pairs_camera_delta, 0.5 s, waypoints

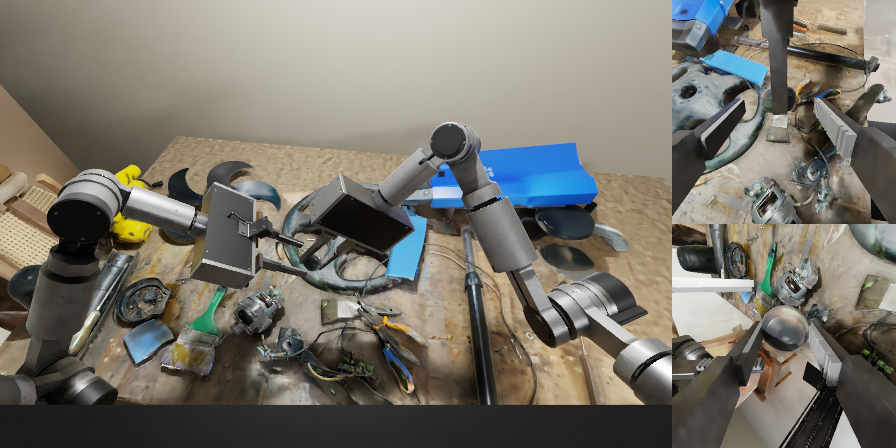R -40 68 591, -63 58 51, 76 34 55, 35. L -69 60 576, 76 34 56, 15 74 -65, 58. Base. Camera 731, -1 -66 -75

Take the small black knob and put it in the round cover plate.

R: position x=-25 y=-13 z=-21 rotation rx=+0.1 ry=-0.1 rz=+0.0 grip=-35 | L: position x=+0 y=+0 z=+0 grip=+1 | base forward=+0 left=+0 turn_left=+0.0
